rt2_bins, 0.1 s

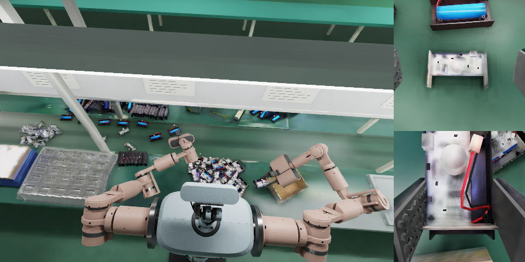R 306 -346 142, -20 53 -83, 95 31 -3, 42. L 606 190 63, 59 26 -76, 40 -92 -1, 81. Camera -125 34 1286, 54 2 -84, 7 -100 2

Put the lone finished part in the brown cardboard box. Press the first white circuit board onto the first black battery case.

0 126 106 126 127 125 137 255 128 128 128 128 128 128 0
